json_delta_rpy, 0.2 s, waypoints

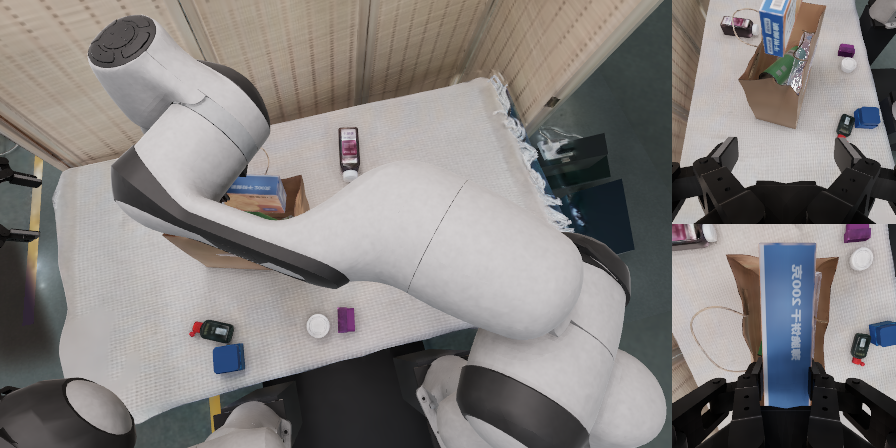R 462 150 401, 0 -1 -100, -97 26 0, 34. L 462 444 441, 0 -57 -82, -100 0 0, 85. Camera 153 12 1008, 30 -7 -95, -21 -98 0

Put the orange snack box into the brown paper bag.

{"right": {"position": {"x": 0.0, "y": -1.2, "z": -3.4}, "rotation": {"roll": 0.6, "pitch": -0.2, "yaw": 0.0}}, "left": {"position": {"x": -0.1, "y": -0.1, "z": 0.2}, "rotation": {"roll": -0.1, "pitch": 0.0, "yaw": 0.0}}}
